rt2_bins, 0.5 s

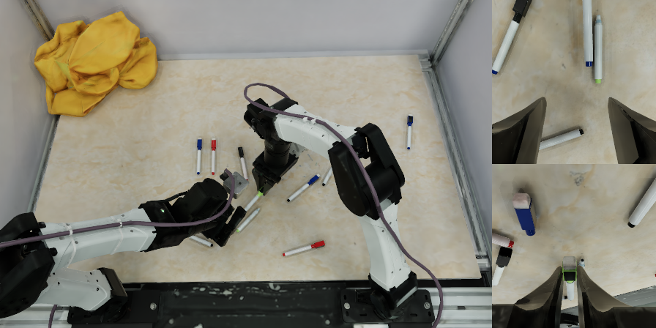R 284 -41 44, -9 3 -100, -66 -75 3, 12. L 191 59 67, 49 -45 -75, -68 -73 0, 60. Camera -162 -22 975, 48 3 -87, 0 -100 -3

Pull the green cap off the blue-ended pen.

0 128 127 128 129 129 130 255 152 104 119 128 128 128 82
